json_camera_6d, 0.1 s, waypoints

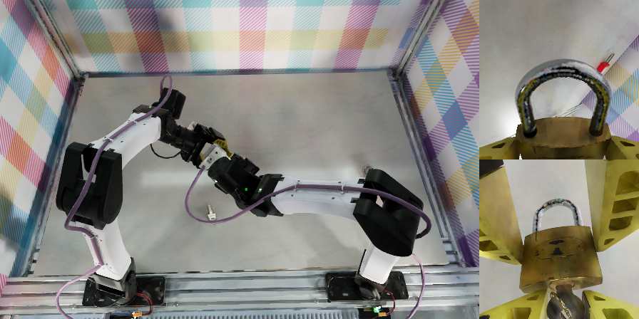R -26 9 938, -23 -41 88, 64 -74 -18, 18. L -57 -15 956, 79 34 51, 52 -81 -26, 47. Camera 948, 0 -51 -86
{"right": {"position": [-0.026, 0.009, 0.938], "rotation": [-0.728, -0.526, -0.439, 0.645, -0.744, -0.178], "gripper": 0.018}, "left": {"position": [-0.057, -0.015, 0.956], "rotation": [-0.327, -0.469, 0.821, 0.522, -0.814, -0.257], "gripper": 0.047}}

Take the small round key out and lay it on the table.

{"right": {"position": [-0.026, 0.010, 0.940], "rotation": [-0.844, -0.352, -0.404, 0.495, -0.800, -0.338], "gripper": 0.000}, "left": {"position": [-0.057, -0.012, 0.957], "rotation": [-0.332, -0.462, 0.822, 0.521, -0.817, -0.249], "gripper": 0.002}}
